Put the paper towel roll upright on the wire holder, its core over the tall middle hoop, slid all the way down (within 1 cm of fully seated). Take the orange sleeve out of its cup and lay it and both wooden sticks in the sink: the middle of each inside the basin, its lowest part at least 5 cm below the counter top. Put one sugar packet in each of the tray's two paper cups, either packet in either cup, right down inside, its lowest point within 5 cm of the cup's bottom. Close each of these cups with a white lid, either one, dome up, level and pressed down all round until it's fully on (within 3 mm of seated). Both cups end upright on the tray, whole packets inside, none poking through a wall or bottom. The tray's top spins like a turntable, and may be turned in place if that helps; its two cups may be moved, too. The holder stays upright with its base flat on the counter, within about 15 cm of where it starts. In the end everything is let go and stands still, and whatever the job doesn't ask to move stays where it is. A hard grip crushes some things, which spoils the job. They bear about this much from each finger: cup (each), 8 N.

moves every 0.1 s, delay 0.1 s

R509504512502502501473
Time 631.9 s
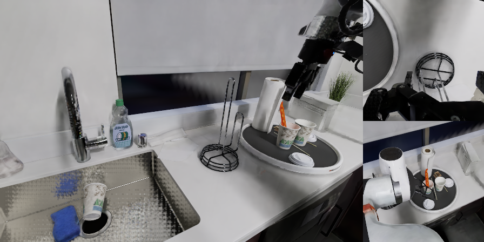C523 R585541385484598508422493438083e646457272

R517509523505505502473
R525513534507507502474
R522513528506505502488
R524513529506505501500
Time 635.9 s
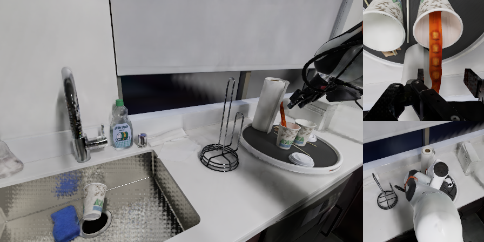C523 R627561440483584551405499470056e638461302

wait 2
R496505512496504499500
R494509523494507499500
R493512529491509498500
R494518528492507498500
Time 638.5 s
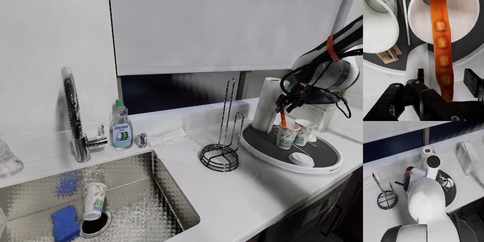C523 R624572453489588546402498480040e632469318

R501500499499499499460
R501500499499499499474
R501500500499500499482
R501500500500500500482
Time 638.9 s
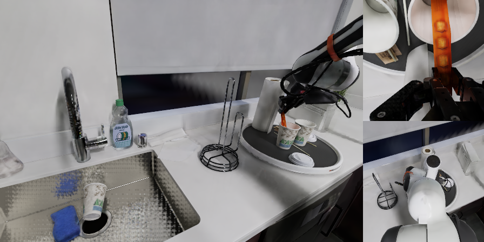C523 R624572453489588545402498479018e632469318

R501500500500500500482
hold
hold
hold
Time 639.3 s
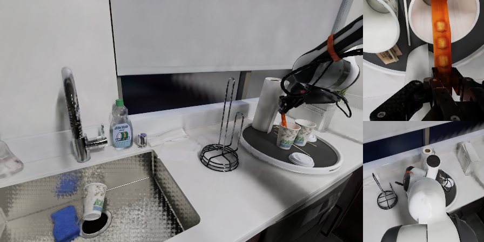C523 R624572453489589545402498479018e633468318

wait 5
R500476501
R500452502
R499430502
R498416499
R491418489499503501490
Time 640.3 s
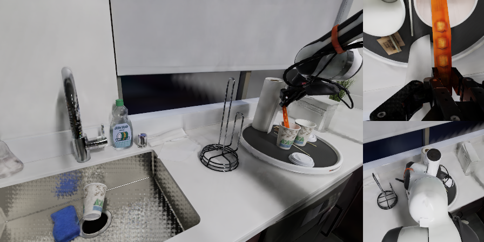C523 R624561456490589545402500478018e633467316

R486426481498505502490
R477456471496508502490
R470483464494510502490
R467504459493511502490
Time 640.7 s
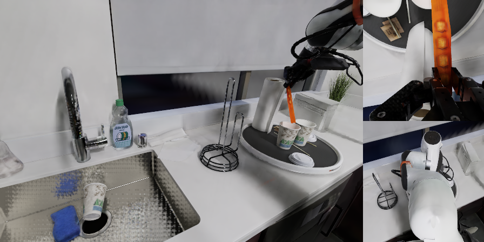C523 R620540451491590543401498485018e636463307

R474510465494509501490
R475512463494509502490
R475510460494510502490
R472509455494511502490
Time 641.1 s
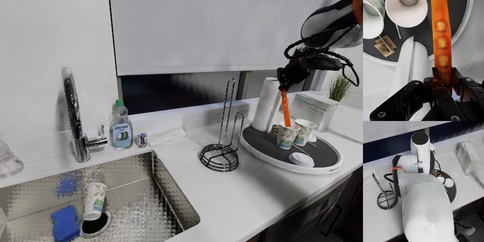C523 R612545444495593537400496495018e635462304

R475504460495508502490
R474504459495508502490
R474505457495509502490
R471507454494511502490
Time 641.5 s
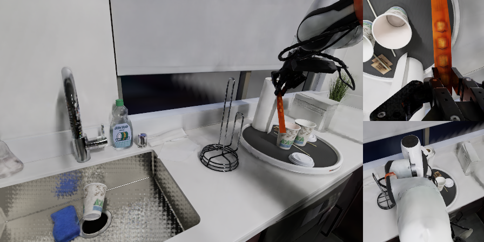C523 R605548437497595532400495504018e635461302

R476505461495508502490
R475506460495508502490
R475506459495509502490
R472508455494511501490
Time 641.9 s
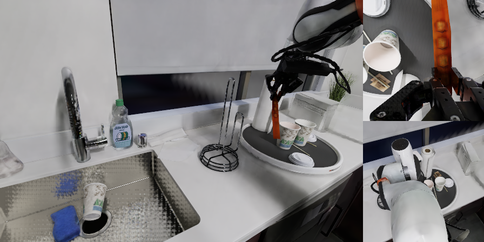C523 R596551427498597525401494515018e634461299

R477505461496508501490
R476505461496508501490
R476506459495509501490
R473507456494511501490
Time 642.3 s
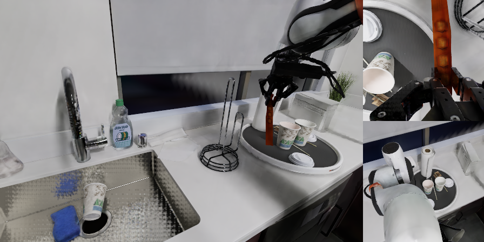C523 R588555418500598520403495525018e633460298

R478504462496509501490
R476505462496509502490
R475506461495510502490
R472508457494511502490
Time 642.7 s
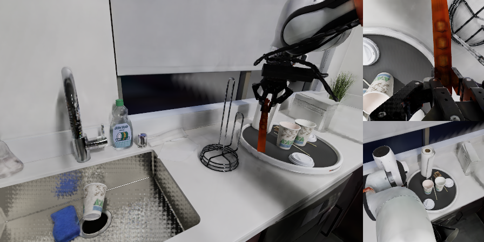C523 R581557411501599515406496534018e632460297

R476505463495509502490
R472506462494509503490
R470508462493510504490
R466510459492511504490
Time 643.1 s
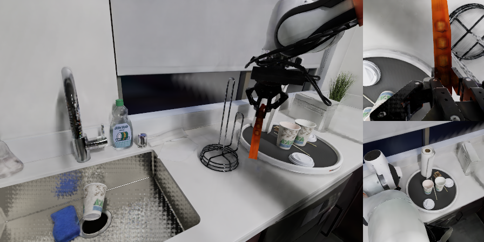C523 R573560401502600509410498544018e631460296

R471509466494509503490
R469511468494509503490
R466513468494509504490
R462515466493509504490
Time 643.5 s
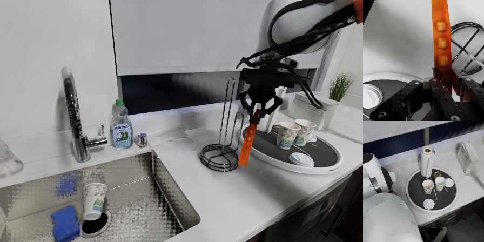C523 R564563393501600503414499552018e629460296

R469513471495507503490
R467514472495506503490
R465514471495505504490
R460515469495505505490
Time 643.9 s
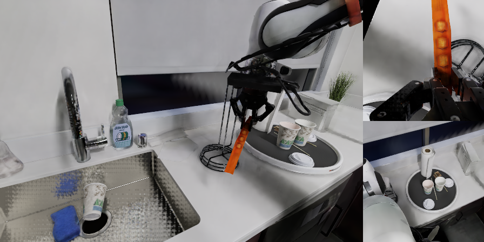C523 R555567385499600498418500557018e627461297

R466512475496504504490
R464512476497504504490
R461513477497505505490
R455514476497505506490
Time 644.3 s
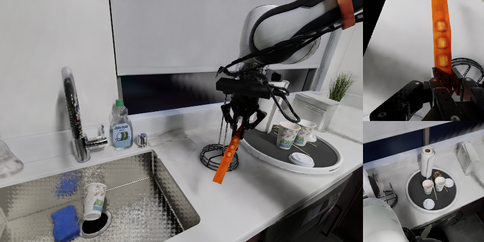C523 R547570378497600494419501559018e624462298

R462512481497504505490
R460512481497504505490
R458513481497505505490
R453514479497506506490
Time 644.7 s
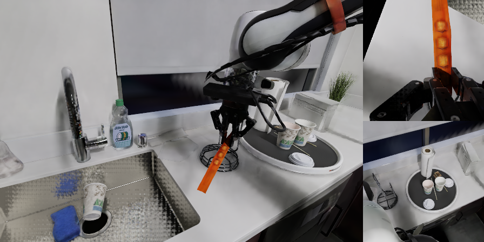C523 R537574372494599491421500561018e620463299

R460512483497505505490
R459512482497504505490
R458512482497505505490
R453513479496505505490
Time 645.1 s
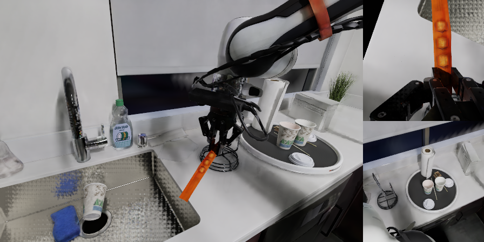C523 R527577366490599489423500564018e616465301

R460511482497505504490
R459512482497505505490
R457513481497505505490
R453514479496505505490
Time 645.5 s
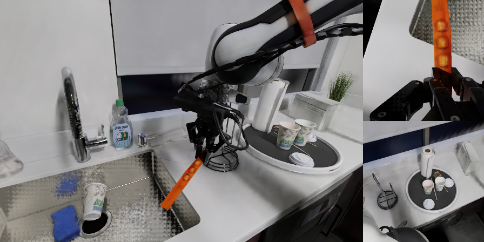C523 R517581361488598486425500566018e611468303

R460511482497504505490
R458512482497505505490
R457512481496505505490
R453513478496506505490
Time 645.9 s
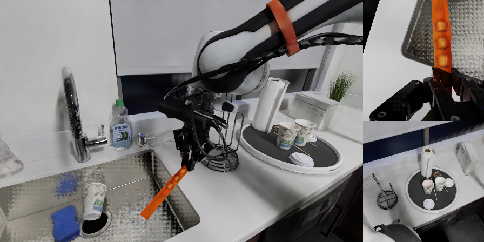C523 R507585356485597484427500568018e606471304

R460510482497505505490
R459513482497505505490
R459516481496505505490
R455519479495506505490
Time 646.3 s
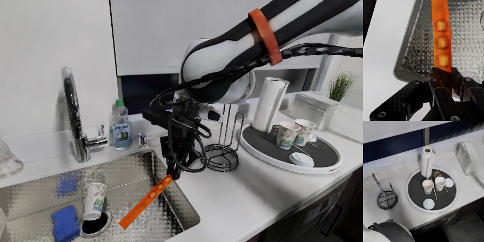C523 R497589350481596481429500571018e601474306

R462516483496505505490
R463522484497505505490
R465527485497505505490
R464532484496505505490
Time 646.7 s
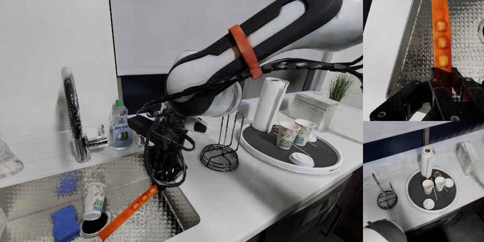C523 R489594346478595479431500572018e596479308

R470526487497505504490
R473531489498504503490
R476535491499503503490
R477540491499503503490
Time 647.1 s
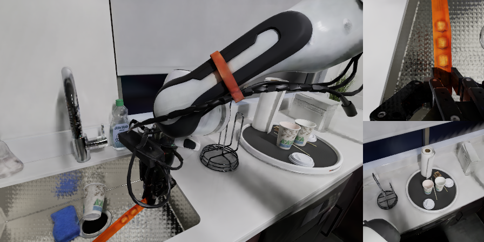C523 R482605343476595478433501574018e590485310

R481532492499503502490
R484535494499502502490
R486537496499502503490
R487541497499502503490
